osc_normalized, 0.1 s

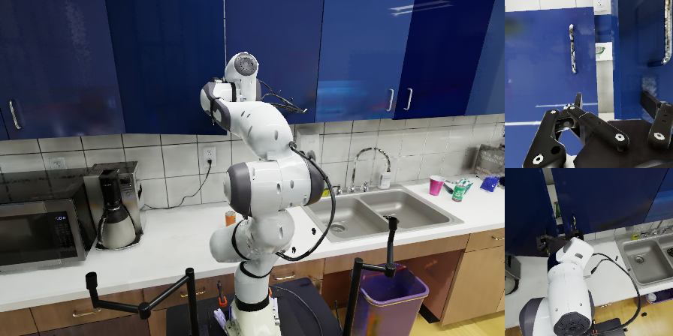R 467 -32 766, 96 -3 -27, 3 100 1, 87. Camera -732 202 886, 90 -25 -36, -27 -96 0

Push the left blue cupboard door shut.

[0.073, -0.016, -0.001, 0.000, 0.000, 0.000, -0.99]
